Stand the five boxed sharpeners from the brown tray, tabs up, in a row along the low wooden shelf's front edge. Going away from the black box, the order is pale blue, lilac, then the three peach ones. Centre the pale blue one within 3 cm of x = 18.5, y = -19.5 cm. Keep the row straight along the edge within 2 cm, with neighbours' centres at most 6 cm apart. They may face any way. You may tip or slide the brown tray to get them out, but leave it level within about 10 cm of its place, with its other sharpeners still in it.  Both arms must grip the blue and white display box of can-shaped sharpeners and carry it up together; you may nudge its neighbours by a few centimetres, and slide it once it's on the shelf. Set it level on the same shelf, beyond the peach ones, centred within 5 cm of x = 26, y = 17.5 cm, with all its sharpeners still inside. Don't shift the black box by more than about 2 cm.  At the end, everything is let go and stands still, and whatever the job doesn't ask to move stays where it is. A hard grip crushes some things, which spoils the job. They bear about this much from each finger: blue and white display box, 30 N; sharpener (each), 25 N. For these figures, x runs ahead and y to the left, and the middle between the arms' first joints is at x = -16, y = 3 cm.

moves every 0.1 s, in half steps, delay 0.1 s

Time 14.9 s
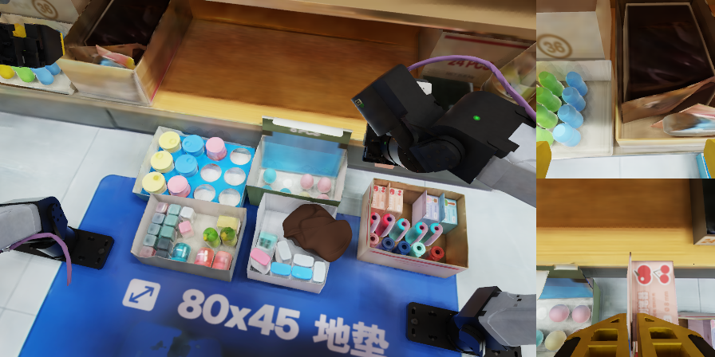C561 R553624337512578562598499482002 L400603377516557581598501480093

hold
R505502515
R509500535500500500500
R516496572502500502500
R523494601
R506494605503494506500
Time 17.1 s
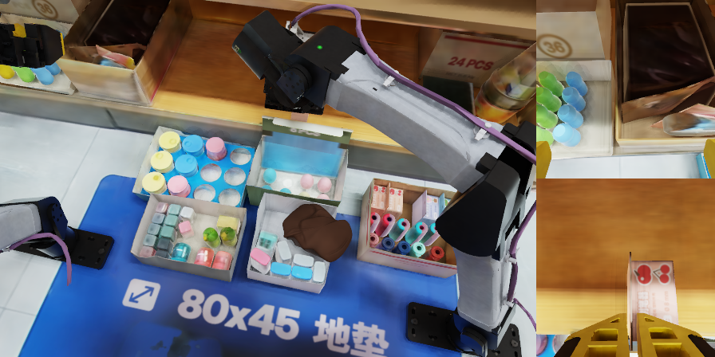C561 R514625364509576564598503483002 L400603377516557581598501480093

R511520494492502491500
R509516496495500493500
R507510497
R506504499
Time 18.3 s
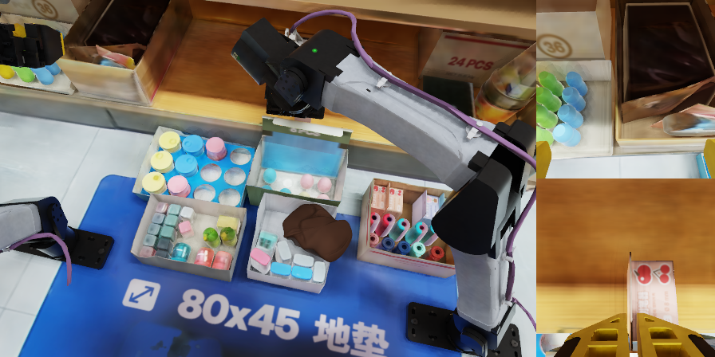C561 R515628364512578562598499482002 L400603377516557581598501480093

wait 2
R500498500500500500528
R500498500500500500528
R500494500500500502514
R500494500
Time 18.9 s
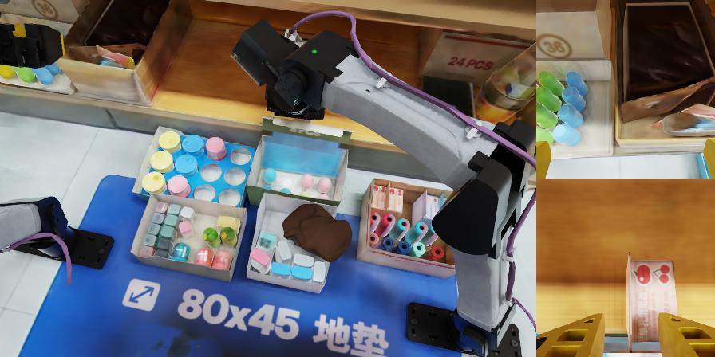C561 R516628363512578562598498482030 L400603377516557581598501480093

R500494500
R498494498
R500482498503500504500
R501470496505500505500
R504462497505500507500
R505454495508500509500
R502456479508500509500
R499462462505500507500
R499474429
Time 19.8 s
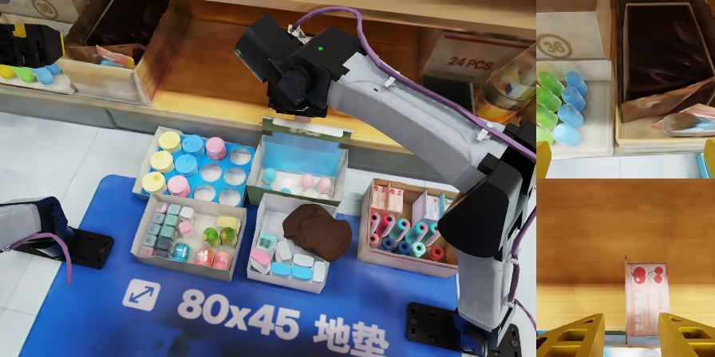C561 R517624362511577563598501482030 L400603377516557581598501480093

R494482401
R524496392504502509510
R561500401508506519510
R597504421513510528505
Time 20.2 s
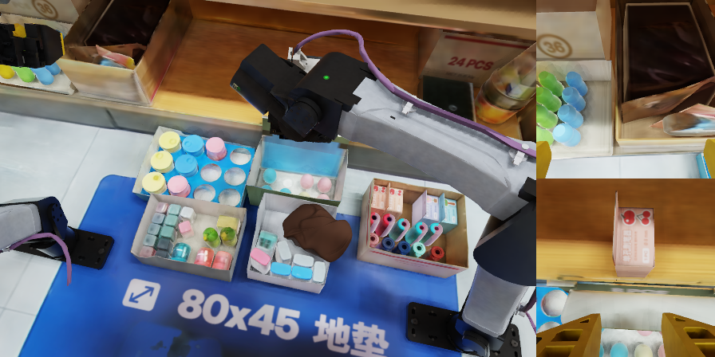C561 R524627342510578562599498486039 L400603377516557581598501480093

R599496441519512537500
R594498450520510541500
R591506456520510541500
R590522459515506538500
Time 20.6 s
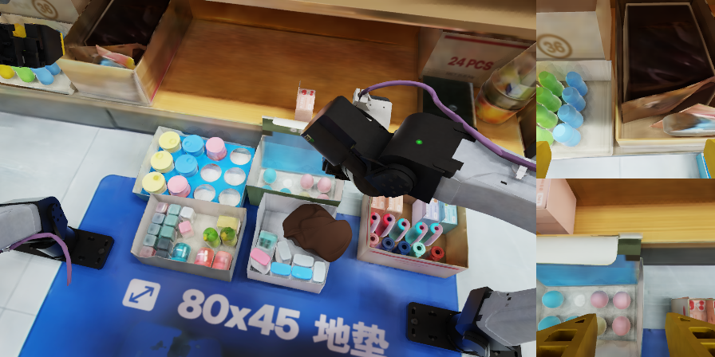C561 R542629331505574567598510482039 L400603377516557581598501480093

R586534457513504536500
R573552466510500529500
R564564474506496519500
R538568487503494514500
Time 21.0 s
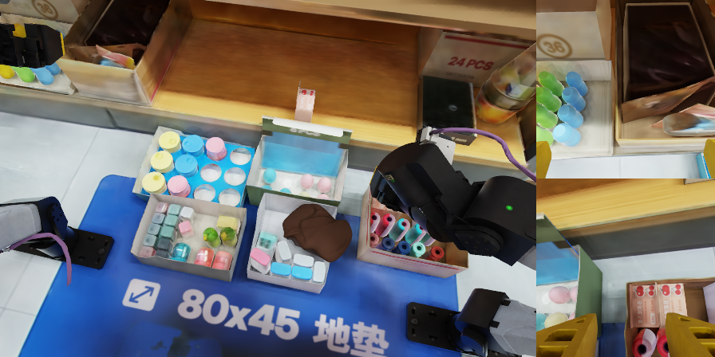C561 R561638322501571570595521478039 L400603377516557581598501480093

R517564495502492512500
R493546503505490513500
R479534508505492513500
R474510513507492513500
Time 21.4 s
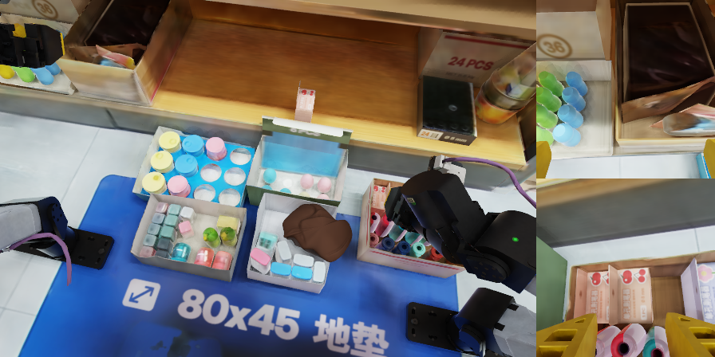C561 R567650320500572569595521478039 L400603377516557581598501480093

R474498513507494513500
R476494513504494511500
R479494510502496510500
R481496508502496510500
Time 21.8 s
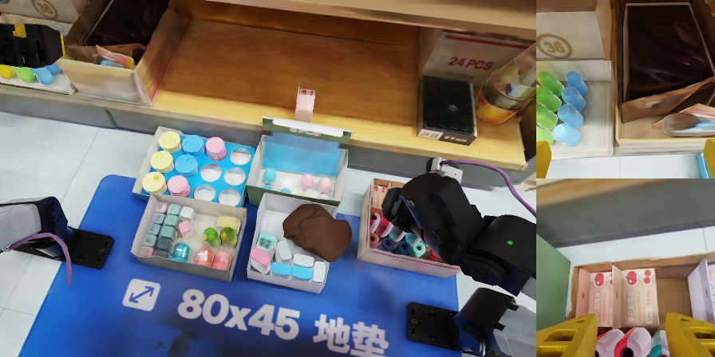C561 R566649321498571570595523479039 L400603377516557581598501480093

R483498505502496510500
R485498505501496508500
R491500504
R496502503
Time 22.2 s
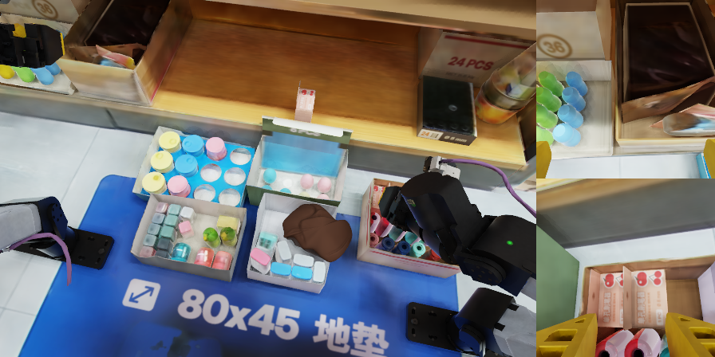C561 R564649322494570571594527481039 L400603377516557581598501480093

R498502500
hold
hold
hold
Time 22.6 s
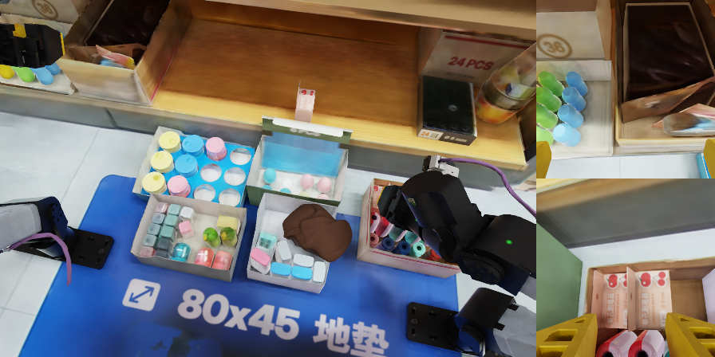C561 R563649322494570571594527481039 L400603377516557581598501480093

hold
R501514506498502498500
R501528514495504497500
R502536512493502493500
R501538508490502492500
R502530502490500492500
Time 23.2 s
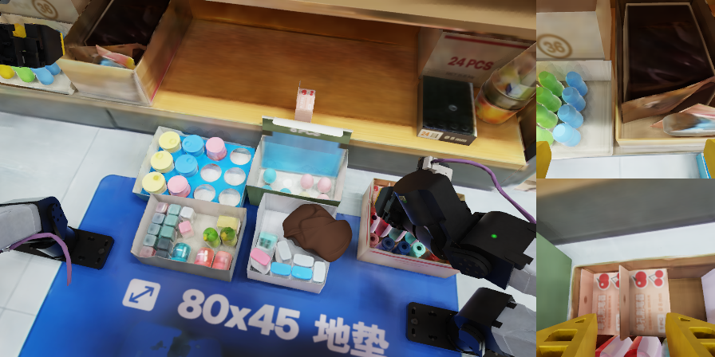C561 R564655323498574567595522479039 L400603377516557581598501480093

R500524502493500493500
R502516500495500495500
R504510499
R505510495495500497500
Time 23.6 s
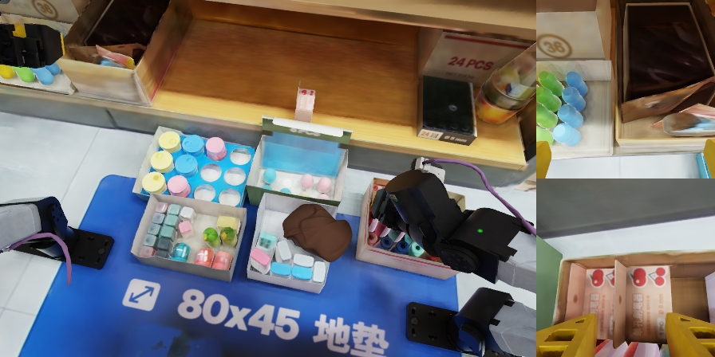C561 R563657323499575566595520478039 L400603377516557581598501480093

R505510495495500497500
R507510495495500495500
R505510495495500497500
R505510495495500497500
R505508495
R505508495
R503508495
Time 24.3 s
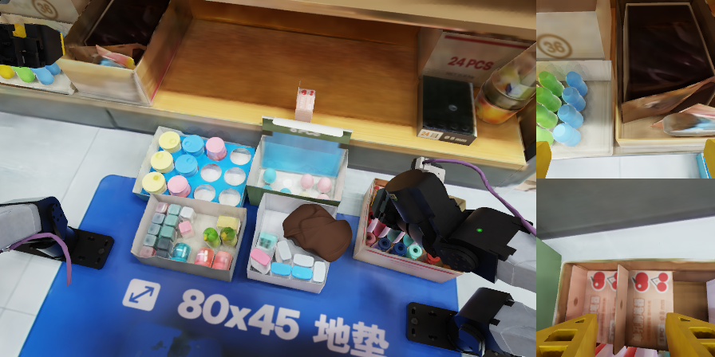C561 R564657323500575566595520478039 L400603377516557581598501480093

R503506493
R501500496
R500494500
R498492500
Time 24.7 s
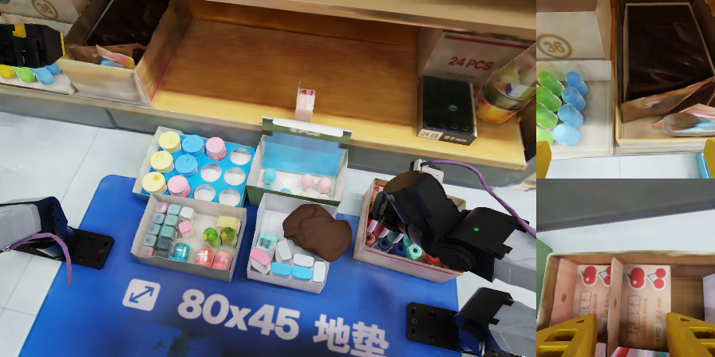C561 R564659323501577564596518478039 L400603377516557581598501480093

R498492500
R498492500
R500492502
R499494504
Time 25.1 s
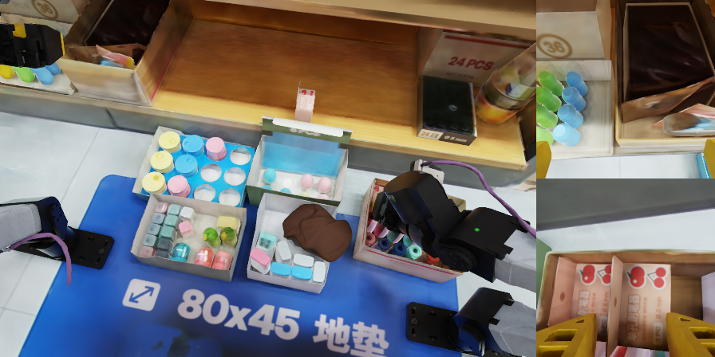C561 R564659322501577564596518478039 L400603377516557581598501480093

R499494504
R496496503
R498496502
R499496504502502502479
R499496504502502500479
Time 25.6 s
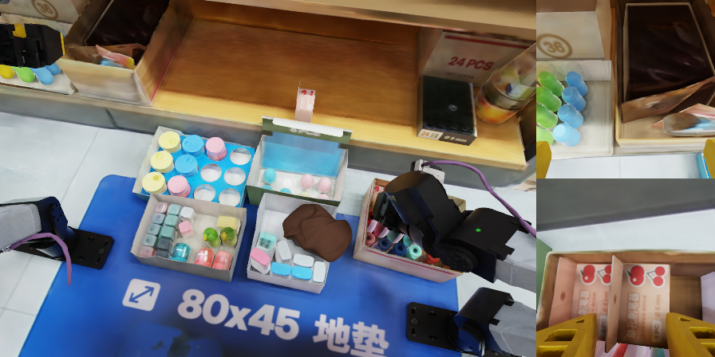C561 R564659322501577564596518478024 L400603377516557581598501480093

R499496504502500500489
R499496504
R499496504
R499496504
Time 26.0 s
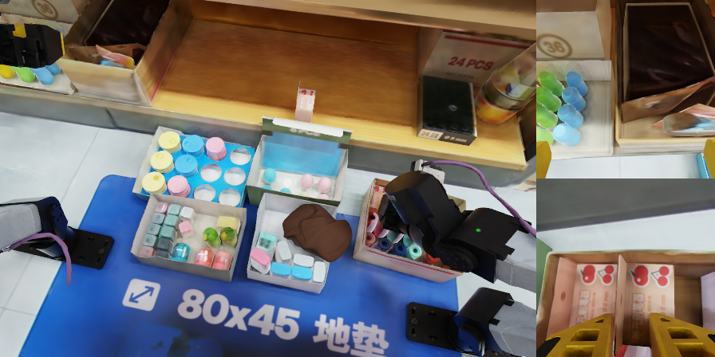C561 R564659322501577564596518478019 L400603377516557581598501480093

R499496504502502502487
R499496504502502502487
R498496502
hold
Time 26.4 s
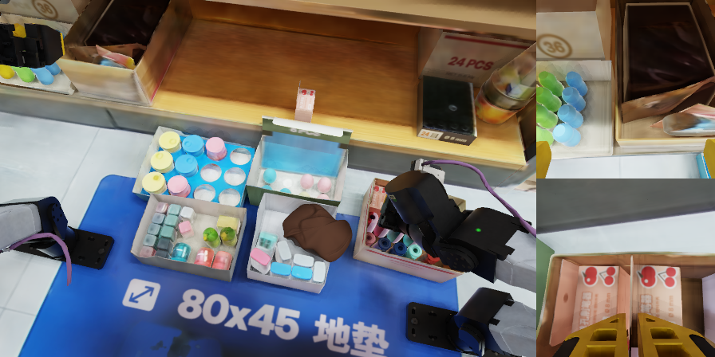C561 R564658323500576564596518478003 L400603377516557581598501480093

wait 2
R500484500499504494500
R502468500498506488500
R500448498498506488500
R500434498498506490500
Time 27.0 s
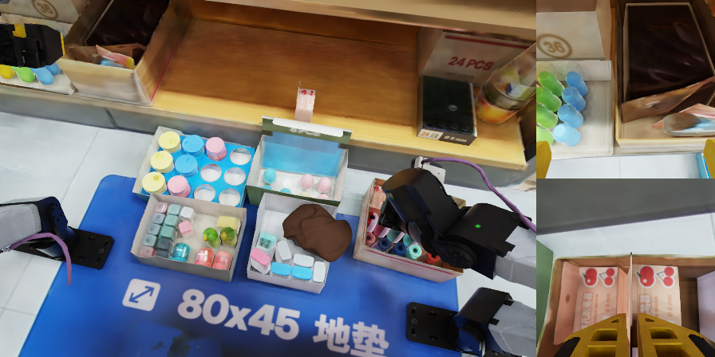C561 R564655323504577563596515476003 L400603377516557581598501480093

R503424493499504492500
R504420491499504492500
R506416489498498488500
R508412488495496485500
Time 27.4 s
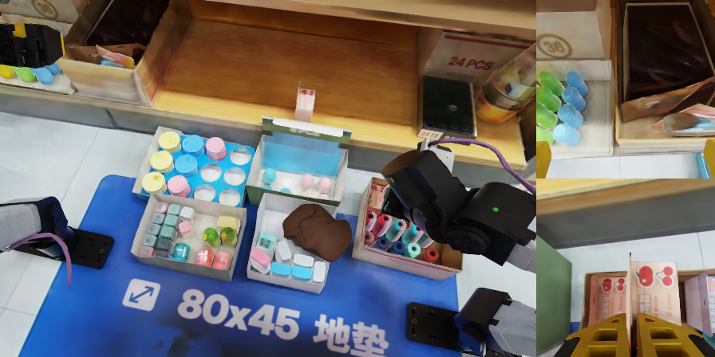C561 R562639323505576565596514475002 L400603377516557581598501480093

R509418496493490475500
R509426502489484465500
R490456524488486468500
R474478544489488474500
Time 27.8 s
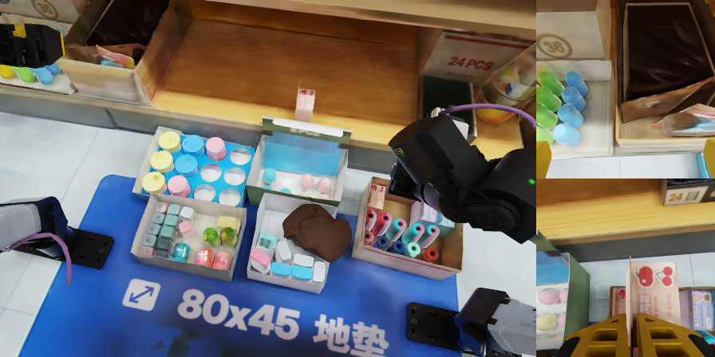C561 R560626326508576565597508479002 L400603377516557581598501480093

R465496553490492481500
R464498556493494487500
R476494545496496491500
R482492534499496494500
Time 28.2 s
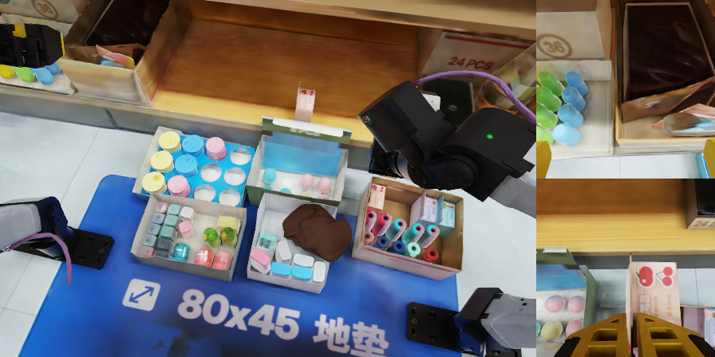C561 R553625335512578562598500481002 L400603377516557581598501480093

R492496520
R496498511
R500500508
R500500508
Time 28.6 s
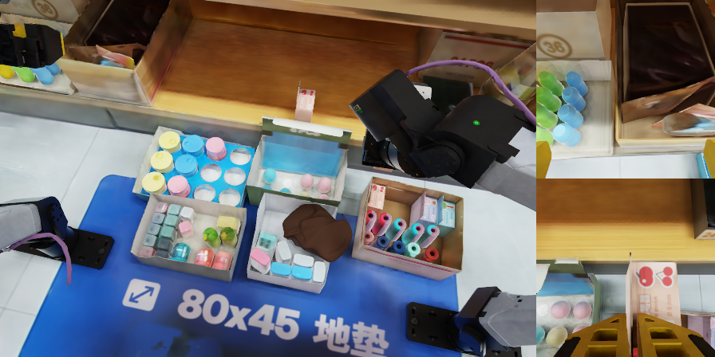C561 R552625336512578562598500482002 L400603377516557581598501480093

R500500508
R501500508
R501500506
R499500504
hold
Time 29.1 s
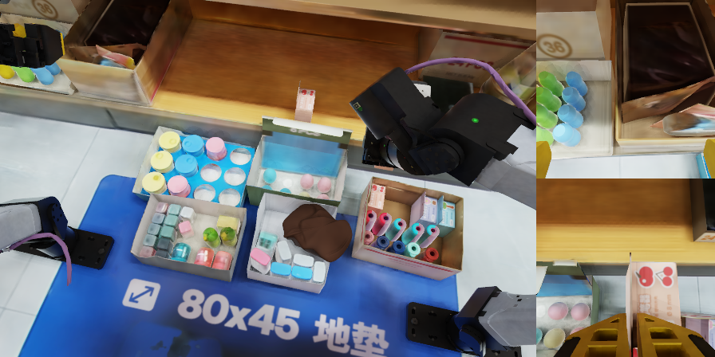C561 R553625337512578561598498482002 L400603377516557581598501480093

hold
hold
hold
R503500516
R506500531
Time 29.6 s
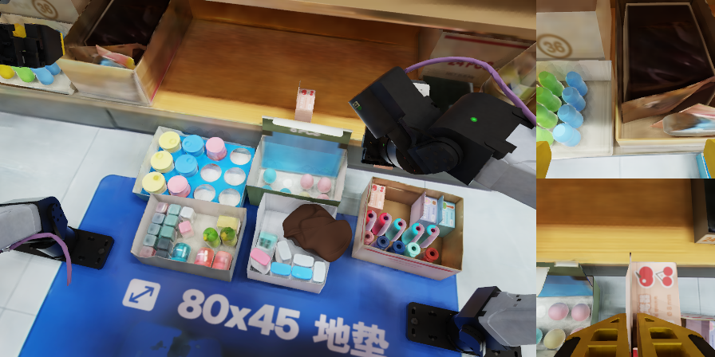C561 R553625338513578562598498482002 L400603377516557581598501480093

R512502563503500504500
R512504583503498506500
R505504593503496506500
R495500594503492507500
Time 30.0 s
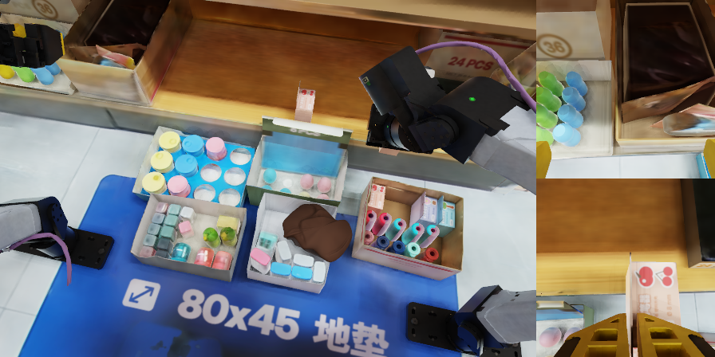C561 R558626351515577562598498478002 L400603377516557581598501480093

R457498571503490507500
R428498548501490508500
R391500527501492506500
R366504511499492504500
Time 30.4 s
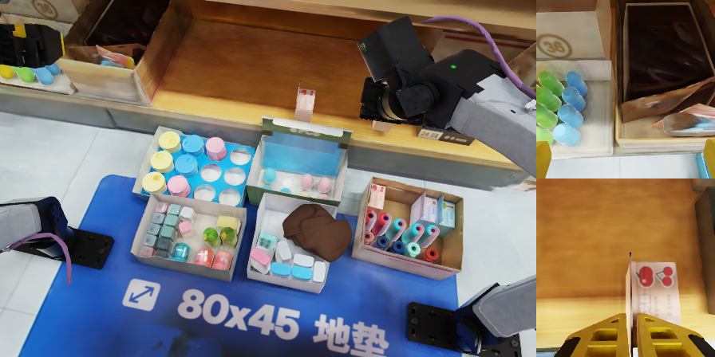C561 R547625361511576564598501482002 L400603377516557581598501480093

R374508499
R401512494
R443518490495508497500
R466520490495510495500
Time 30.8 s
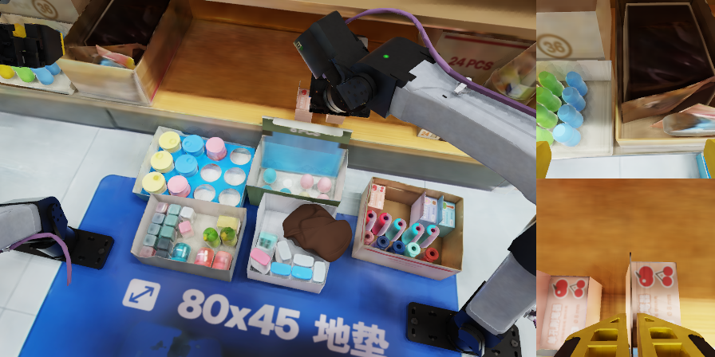C561 R530625363507576565599503486002 L400603377516557581598501480093

R485526487493508493500
R493530487492508491500
R501526486492506491500
R501520486495504493500
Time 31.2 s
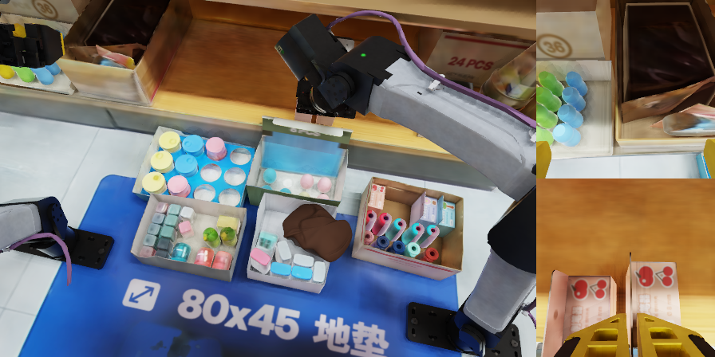C561 R528628364509577563599502483002 L400603377516557581598501480093

R501512486497502494500
R501510486497502494500
R499510486497502494500
R501510486497502494500
